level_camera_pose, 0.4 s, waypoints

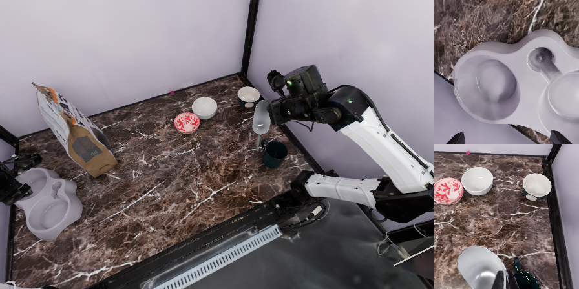R 178 490 462, -31 69 65, 90 -1 44, 4. L -628 640 260, -16 95 26, 79 28 -55, 79. Camera 779, 1 83 55, 100 -1 0
R544622365469569565590499544004 L343660315484595526579528445079

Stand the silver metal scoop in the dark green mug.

R564627363487559579592479532000 L344666313492598519576519438079
